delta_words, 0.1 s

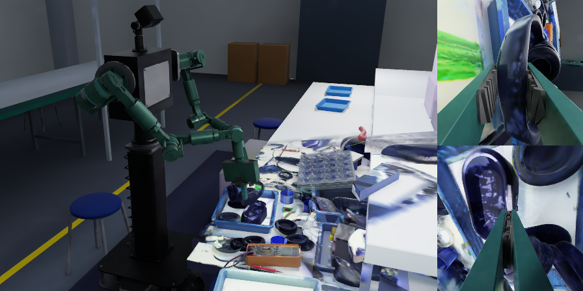R 117 836 1640, 16 98 -8, -88 18 43, 0. L 159 880 1879, 17 51 -85, -22 -82 -53, 24. Camera 950, 0 34 94, 100 0 0

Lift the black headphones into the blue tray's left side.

R right 0 L right 0 close 24
